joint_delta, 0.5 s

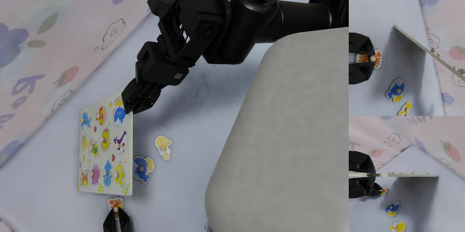R joints -15 -35 32 -133 -151 -3 -75, 326 24 243, 9 69 -72, -60 -54 -59, 6. L joints 52 22 9 -105 8 -15 -28, 220 242 16, 72 -50 -48, -57 -82 0, 12. Camera 168 65 883, 12 -14 -98, -76 -65 0

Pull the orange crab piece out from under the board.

R500500500500500500500494 L495500498506498498497514
